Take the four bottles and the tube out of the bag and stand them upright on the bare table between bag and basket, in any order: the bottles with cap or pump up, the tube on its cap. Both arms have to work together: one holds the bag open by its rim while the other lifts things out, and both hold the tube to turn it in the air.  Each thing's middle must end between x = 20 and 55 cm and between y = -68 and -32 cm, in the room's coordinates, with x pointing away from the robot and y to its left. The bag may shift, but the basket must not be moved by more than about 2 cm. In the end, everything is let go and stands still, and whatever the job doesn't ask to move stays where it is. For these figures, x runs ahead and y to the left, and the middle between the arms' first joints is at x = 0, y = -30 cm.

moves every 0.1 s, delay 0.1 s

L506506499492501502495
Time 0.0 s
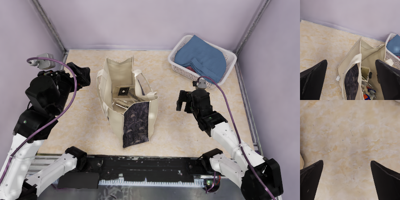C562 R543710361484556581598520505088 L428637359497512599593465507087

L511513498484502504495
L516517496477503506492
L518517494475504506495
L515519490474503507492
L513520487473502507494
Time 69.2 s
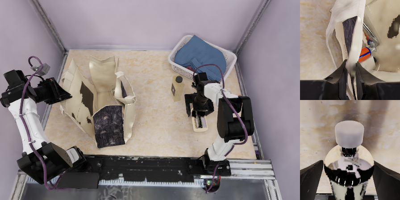C562 R561736356501600507600499505087 L407679357534565568588453501012

R503495473464500499500
R503493472464500499500
R503492473472500500500
R503490473479501500500
R503488474486501501500
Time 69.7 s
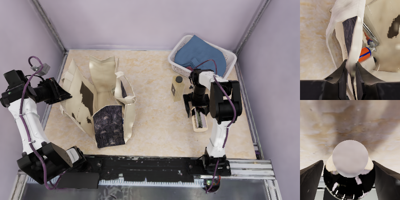C562 R561738355503597476600499506087 L407679357534565568588453501012

R503488480490501501500
R502490485492501501500
R502490486493501501500
R502491488494501500500
R501493491495500500500
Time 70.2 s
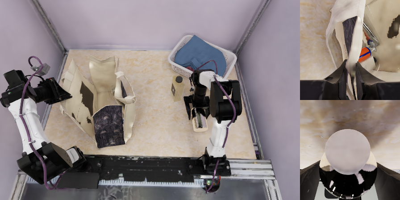C562 R562736351502595468600499505087 L407679357534565568588453501012

R500495494
R500497497
hold
hold
hold
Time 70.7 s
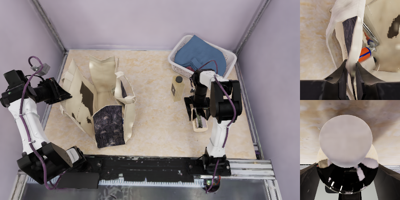C562 R562735349502594465600500505087 L407679357534565568588453501012

hold
R500501501501500500460
R500501501501500500460
R500501501501500500460
R499501501501500500460
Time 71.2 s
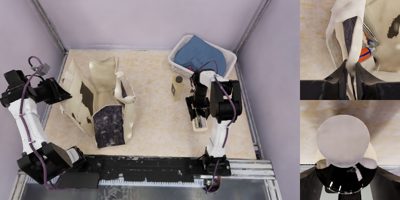C562 R562735349502594465600499506072 L407679357534565568588453501012

R499501501501500500460
R499501501501500500460
R499481502508500501490
R499461502516499503490
R499449505523498504490
R500441506527497505490
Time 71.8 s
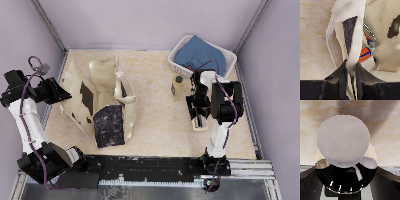C562 R562732350501596473600500506072 L407679357534565568588453501012

R501453507526497505490
R503471508523497504490
R504488514523497504490
R504494522525497504490
R503495530529496505490
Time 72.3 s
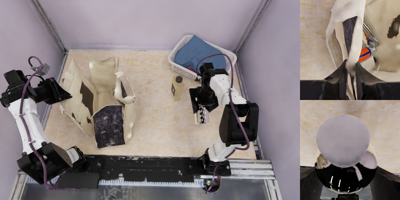C562 R562718353496600504600503509072 L407679357534565568588453501012

R502493537532496505490
R501492541535496506490
R501491545536496506490
R500489548538496506490
R500486552539496506490
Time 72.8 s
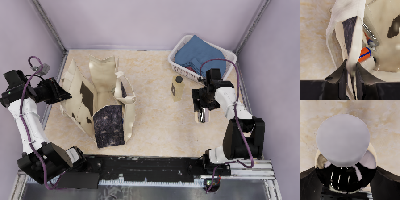C562 R564721357490595530599506513072 L407679357534565568588453501012

R500483555541496506490
R500479558543495506490
R500475560544495505490
R500470561546495505490
R500466563548495505490
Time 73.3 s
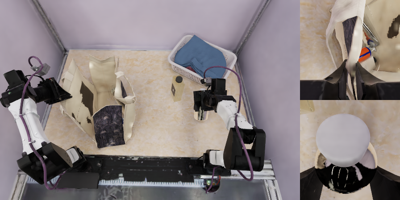C562 R565726364484582554598508517072 L407679357534565568588453501012

R501463564549495505490
R501464560546495504490
R501464555543496503490
R501465550539496502490
R501465541532497502490
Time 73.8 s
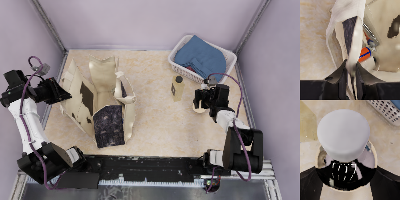C562 R565726375477558579597507523073 L407679357534565568588453501012

R502465536529498501490
R501465532527498502490
R501465533528498502490
R501464532529498502490
R501464531529498502490
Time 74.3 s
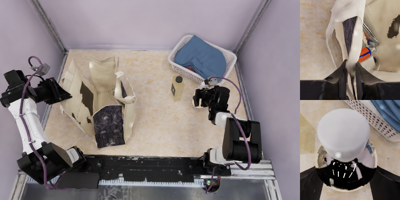C562 R565726381475544586597505526073 L407679357534565568588453501012

R501464526525498502490
R501463522522499502490
R501463519519499501490
R500463518518499501490
R500464518518499500490
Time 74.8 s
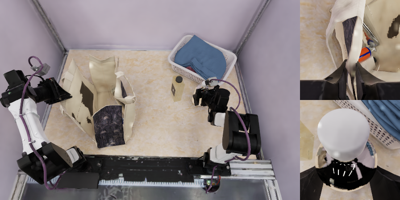C562 R566726384473537589596505527073 L407679357534565568588453501012

R500463518518499500490
R501464518518499500490
R501464517517500499490
R502467516516500499490
R502470514515500498490
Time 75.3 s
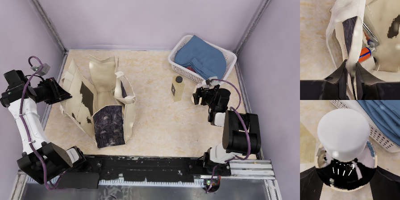C562 R565724385472533590596506527073 L407679357534565568588453501012

R502473513513500498490
R502477511511500498490
R502482509509500498490
R502486507506500499490
R501490505505500499490
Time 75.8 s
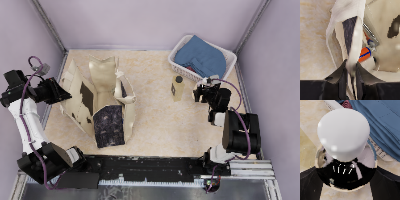C562 R565719388472526593596503528073 L407679357534565568588453501012

R501494503
R501497502
hold
hold
hold
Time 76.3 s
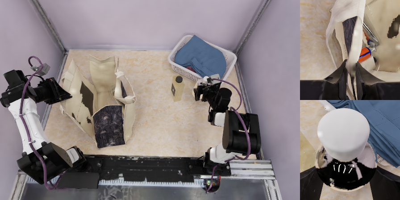C562 R565717389472522593596501528073 L407679357534565568588453501012

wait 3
R502509500495501498490
R502515499492501497490
R503520499490501496490
R503520498490501496490
R502520498492501497490
R501519498494500497490
R501516499495500498490
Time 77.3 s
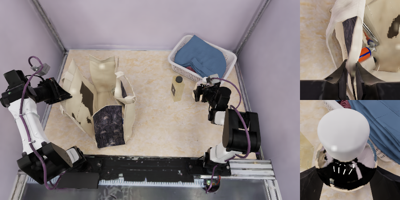C562 R566721389473529592596502528073 L407679357534565568588453501012

R501514499497500497490
R501511500
R501510500
R501507500
R501504500
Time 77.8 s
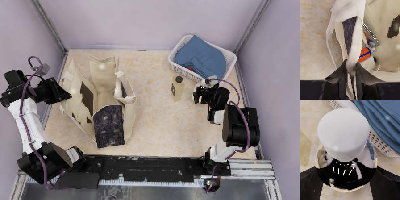C562 R566726388472532590596503528073 L407679357534565568588453501012

R500503498
R500503498
R500503498
R500504497
R500504497
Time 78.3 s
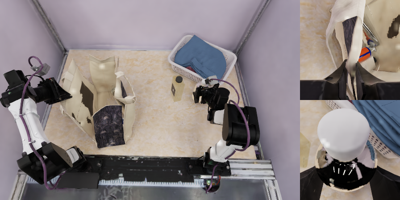C562 R566726389473532591596502528073 L407679357534565568588453501012

R500504497
R500504497
R499504497
R499504497
R499503498
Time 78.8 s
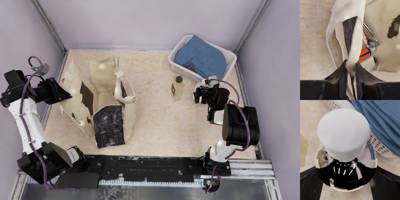C562 R567726389474532591596500527073 L407679357534565568588453501012

R499502498
R499502499
R499502499
R499502499
R499502499
R500502499
R500502499
R500502499
R500502499
R500502499
R499502499499500501516
R500502499499500501516
R500502499499500501515
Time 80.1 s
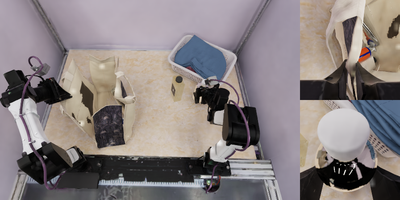C562 R567726389474531592596499527079 L407679357534565568588453501012

R499506496496500501500
R498511495494500501500
R498511494494500501500
R499511495494500501500
R503503482492500500500
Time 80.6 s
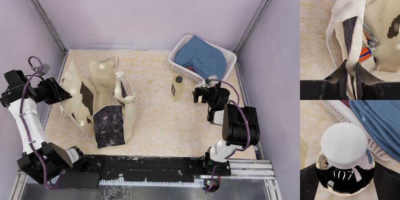C562 R567725389474529592596499527087 L407679357534565568588453501012

R507494470491500499500
R507489470493500499500
R509487464492500498500
R509498458487499498500
R507510460485499498500
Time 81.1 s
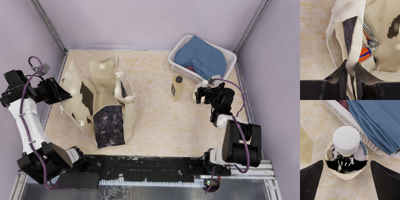C562 R569717383475532591596499527087 L407679357534565568588453501012

R503493462484499498500
R499480466483498498500
R495460472482498498500
R493441480485498497500
R481445484484496497492
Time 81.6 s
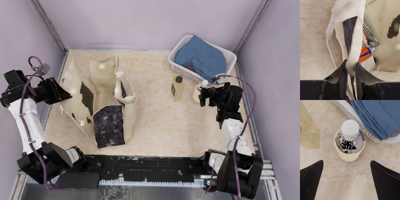C562 R570703373476542588596498527087 L407679357534565568588453501012

R471457485481494497492
R456469489481490498481
R451475494483489497486
R446479495485488497477
R443479494488488497486
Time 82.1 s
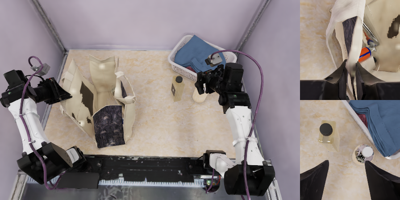C562 R555679373465550579591498542065 L407679357534565568588453501012

R450480492491490498477
R458482492493493498486
R465486492494494498490
R476492495494497498500
R475491493495497498487
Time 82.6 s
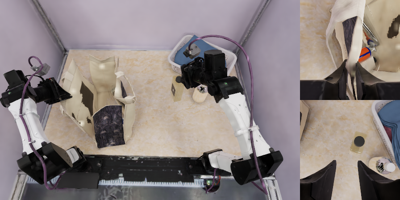C562 R534668370452556568582500558041 L407679357534565568588453501012

R473490491496496498487
R466485489497494498490
R473488492497496498500
R473490492497497498489
R471492490497497498489
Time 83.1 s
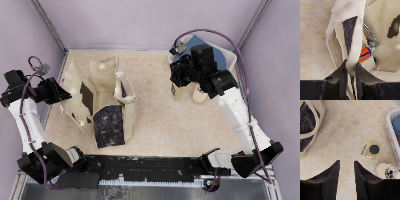C562 R522662366446557562575500566026 L407679357534565568588453501012

R464490487498495499492
R471492491499497499500
R471494494499498500494
R468495497499499500494
R459494497500497500495
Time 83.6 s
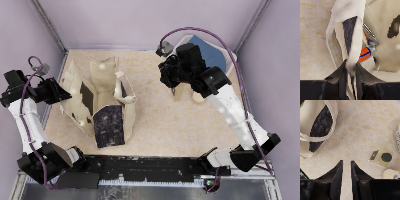C562 R509658361441558556569500573014 L407679357534565568588453501012

R466496499
R466498502501500501500
R465498505502501503500
R456496506503500504500
R461495508503500505500
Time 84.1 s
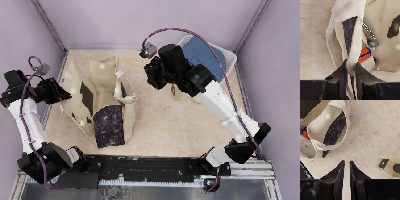C562 R495658358437558551564501577011 L407679357534565568588453501012

R459494510504501506500
R458493511505501507500
R451490511506500508500
R457491510505500507500
R457492511505501507500
